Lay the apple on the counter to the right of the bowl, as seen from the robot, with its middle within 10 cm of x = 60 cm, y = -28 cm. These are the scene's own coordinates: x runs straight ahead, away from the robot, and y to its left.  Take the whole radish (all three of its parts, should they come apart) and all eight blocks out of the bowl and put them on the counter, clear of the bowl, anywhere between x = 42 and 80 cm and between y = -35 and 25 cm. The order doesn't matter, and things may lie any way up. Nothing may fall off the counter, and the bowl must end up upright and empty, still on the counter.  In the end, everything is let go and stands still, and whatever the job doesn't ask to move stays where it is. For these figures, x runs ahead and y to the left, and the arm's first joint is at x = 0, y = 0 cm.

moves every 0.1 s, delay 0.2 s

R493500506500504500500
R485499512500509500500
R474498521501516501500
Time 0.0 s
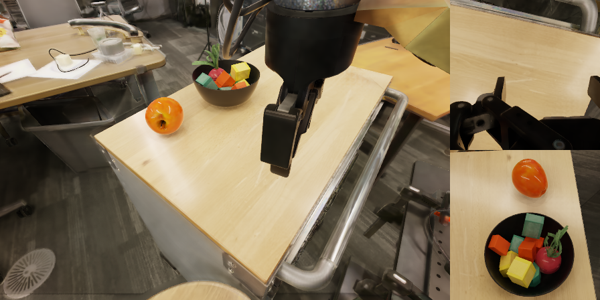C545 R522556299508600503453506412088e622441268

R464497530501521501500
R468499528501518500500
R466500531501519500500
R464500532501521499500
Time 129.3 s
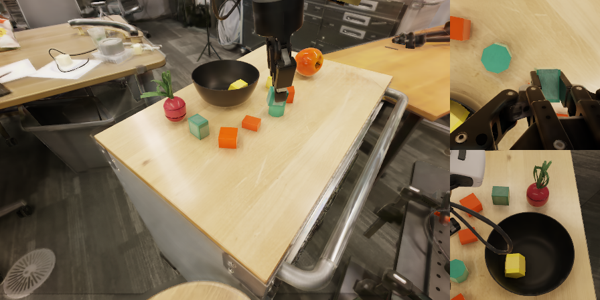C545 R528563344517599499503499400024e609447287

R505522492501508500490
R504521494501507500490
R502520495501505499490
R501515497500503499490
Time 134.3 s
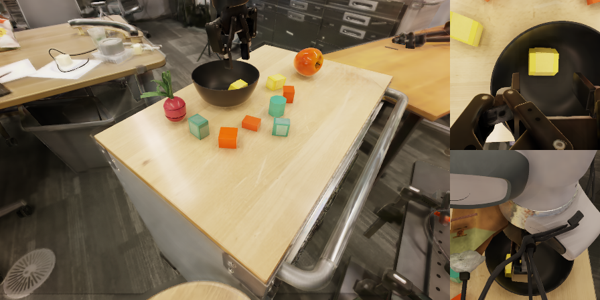C545 R507560379513599494433504426060e589466308

R496509497495502501500
R496507497495502502500
R496504497495502502500
R496502498496502502500
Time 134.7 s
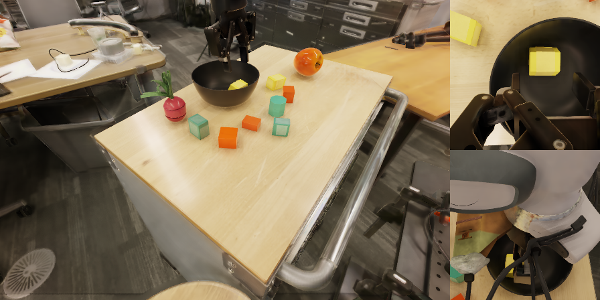C545 R507562379514599493432504427060e588468309

R495500498496501503500
R495500498496501503500
R495500498496501503500
R496500499496501502500
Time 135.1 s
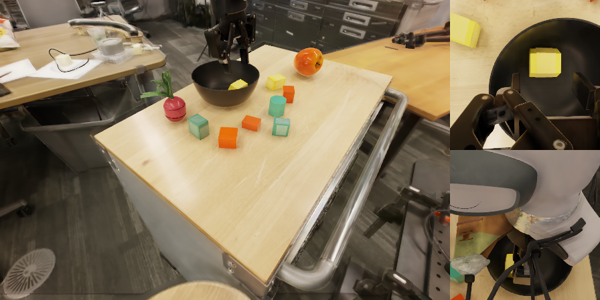C545 R507563379514599492432504427060e588468309

R498501499497500501500
hold
R500500497
R500499497
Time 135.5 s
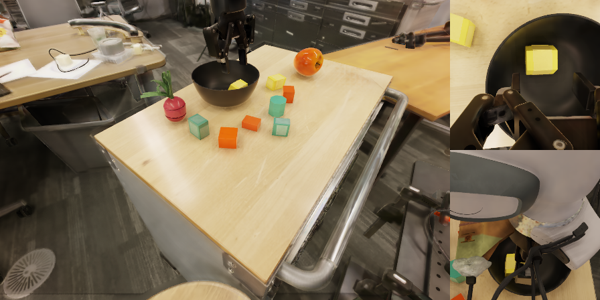C545 R506563380511599490430501429060e588469310

R501498498
R501498499
hold
hold
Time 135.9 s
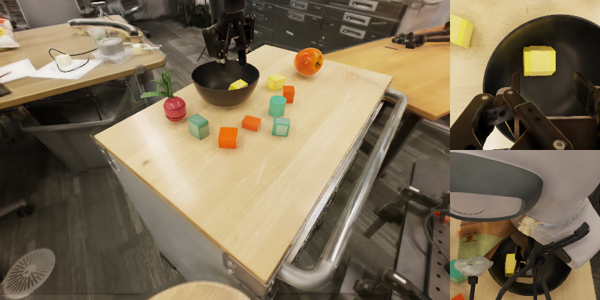C545 R506563379512599489431500428060e587470311

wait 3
R501507500
R501513501
R502520500
R502523500
R501519501
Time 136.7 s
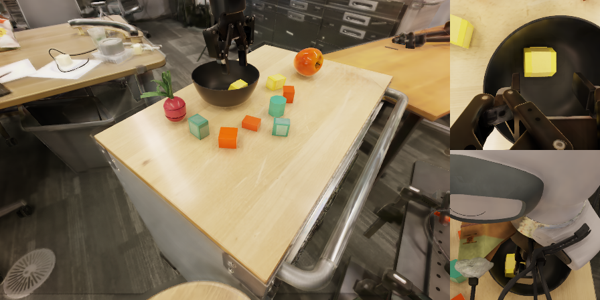C545 R506564379512599488431500428060e587470311

R501517500
R501515500
R501514500
R502512500
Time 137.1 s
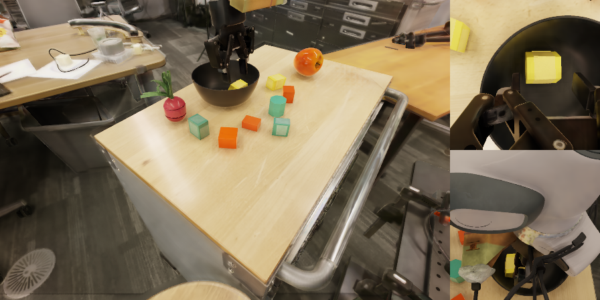C545 R507569378513598487431500428060e586472312

R502512499
R503512499
R503512498
R503510499
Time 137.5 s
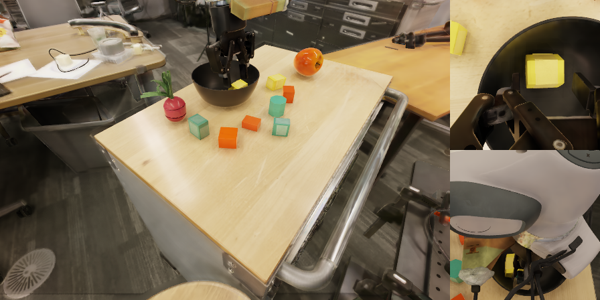C545 R507572378513598487431500428060e586472312

R502507500
R502504500
R501503501
R501502501
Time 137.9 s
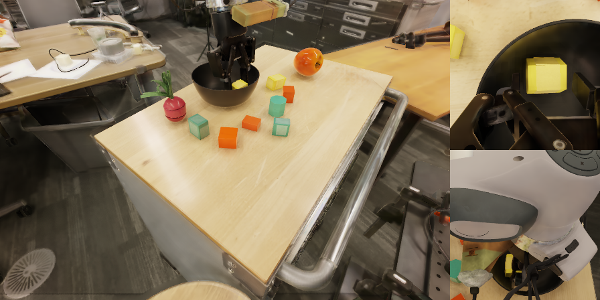C545 R508574377513598487431500428060e586472312

R501502501
R502502500
R503500499501500501460
R503498499501500500460
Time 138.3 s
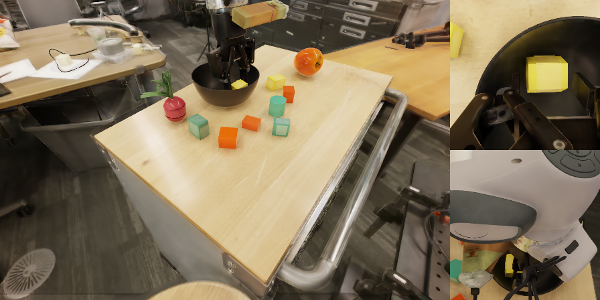C545 R507575378512599488431500428060e586472312

R503496499501500500460
R502496499501499500460
R501498500501499500460
R501500500500500500460
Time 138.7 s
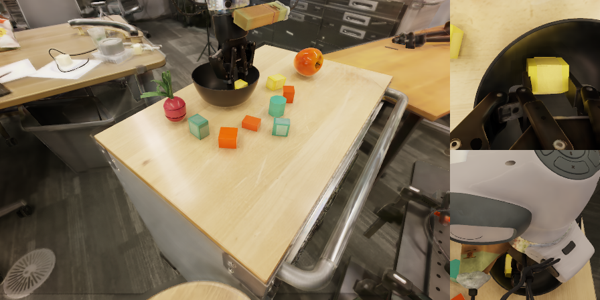C545 R508575378511599489431500428040e587471312

R500501501500500500460
hold
hold
hold
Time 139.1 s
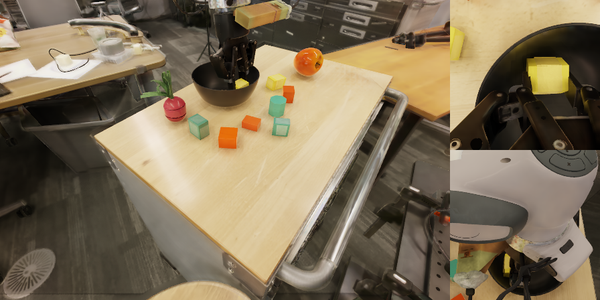C545 R508575377511599489431500427040e587470311

hold
hold
hold
hold
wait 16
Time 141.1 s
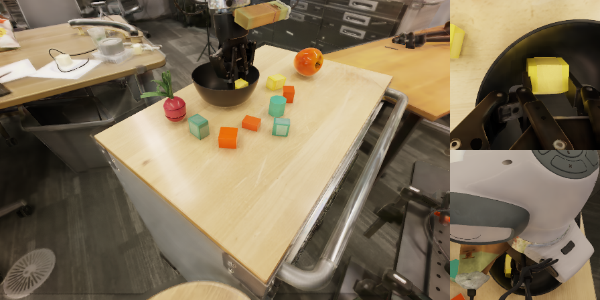C545 R508575378511599489431500428040e587470311

R500488501
R500477503501500501490
R504459508503500503490
R509444511505500504490
R522439521506500506490
R532440529507500506490
R539459533507500506490
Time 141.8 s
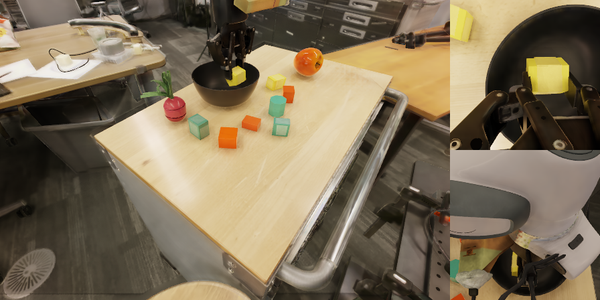C545 R506566382506600493431499427040e589468311

R542478533506500506490
R538493529505500505490
R534507527505500506490
R531514525505500506490
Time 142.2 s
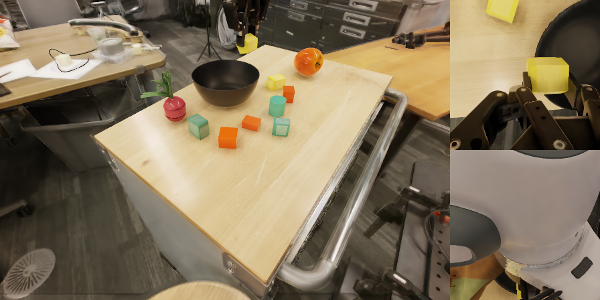C545 R515553395500600501431501427040e596462309

R528517522505500507490
R524525516504500507490
R519530510504500507490
R515532505503500507490
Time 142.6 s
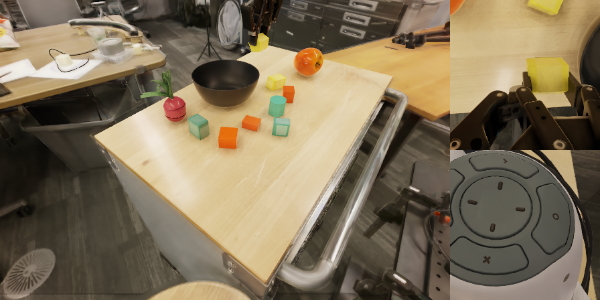C545 R523557406495600507431502427040e600462311

R511526500502500505490
R507523498502501505490
R504520496502501505490
R503518496502501505490
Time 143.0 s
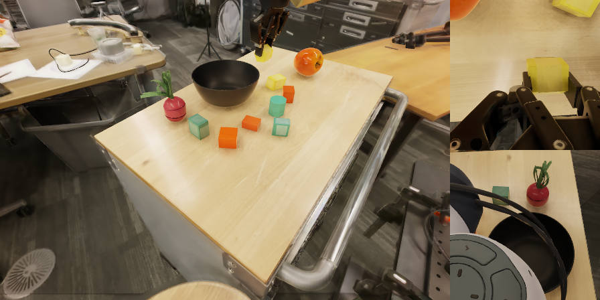C545 R527566410491599511432502427040e601462313

R503517495501500504490
R503514495501500503490
R503512495
R502510495
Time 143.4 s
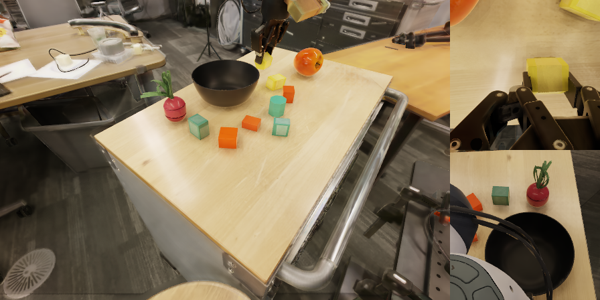C545 R528571411488598513432502427040e601463314

R502510495
R502510495
R502508496500501503490
R502506496
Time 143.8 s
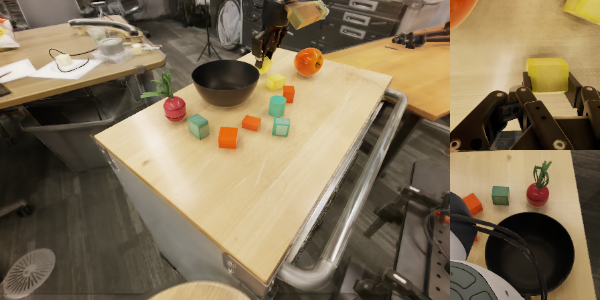C545 R528574411488598514432502427040e601463314

R502503495
R502501495499501502520
R502500495499501502520
R502500495499501502520
